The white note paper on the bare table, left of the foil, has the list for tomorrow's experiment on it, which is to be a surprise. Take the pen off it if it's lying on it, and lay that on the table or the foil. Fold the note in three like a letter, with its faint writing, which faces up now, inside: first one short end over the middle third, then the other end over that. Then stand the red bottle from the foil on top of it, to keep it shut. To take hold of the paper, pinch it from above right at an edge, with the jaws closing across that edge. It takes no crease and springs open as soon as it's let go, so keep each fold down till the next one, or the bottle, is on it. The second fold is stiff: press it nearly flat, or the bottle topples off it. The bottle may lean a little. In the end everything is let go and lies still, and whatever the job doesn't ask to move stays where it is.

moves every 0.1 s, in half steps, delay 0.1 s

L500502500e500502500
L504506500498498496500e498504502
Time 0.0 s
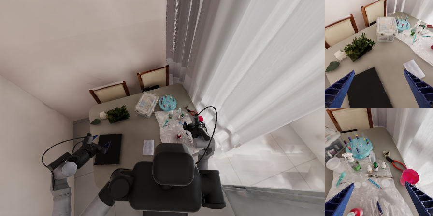C562 R557756359490558581599502511104e563753254 L398726316532556576592499461103e396689201

L508512500496498492500e498508504
L512518501495496488500e496514506
L516526501491496484500e494520508
L520530503489496481500e491524512
L524534503487494477500e491526514
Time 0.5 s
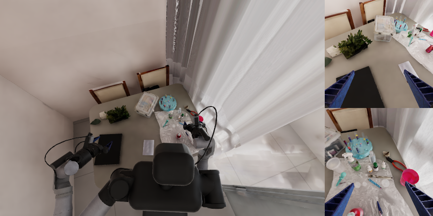C562 R557756359490558581599502511104e563753254 L402731316537557574593485466103e395692203

L532540503485494475500e491530516
L536544504483494473500e491534518
L542546504479492471500e489536522
L546548504477492471500e489536524
L554548504475494471500e489538528
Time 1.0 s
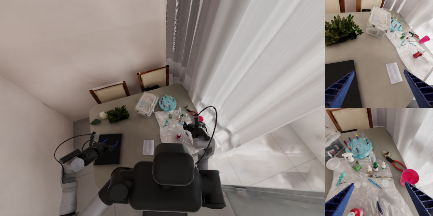C562 R557756359490558581599502511104e563753254 L411742317546559567588457478103e393701208

L558550503473494471500e489540532
L562550503471494471500e491542534
L566550501469496471500e490542538
L568550499467496473500e490540542
L570550497465494476500e492538544
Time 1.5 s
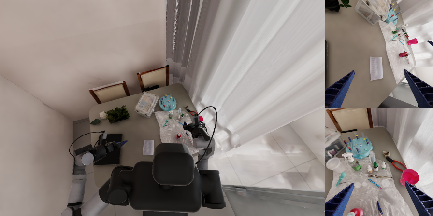C562 R557756359490558581599502511104e563753254 L427756317558562553573432499103e391711217

L572548495463496478500e494538546
L576548491461498480500e494538552
L572546491461496484500e496534552
L571544487460496488500e498532552
L569544485460498492500e500530554
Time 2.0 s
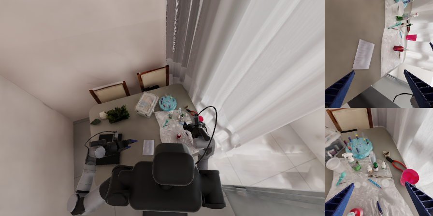C562 R557756359490558581599502511104e563753254 L445768314566567533560426530103e390720229

L565542483462498496500e500526556
L559540481462496500500e502522554
L553540478462496502500e504520556
L547538480464496506500e504518556
L541538480468494511500e504514556
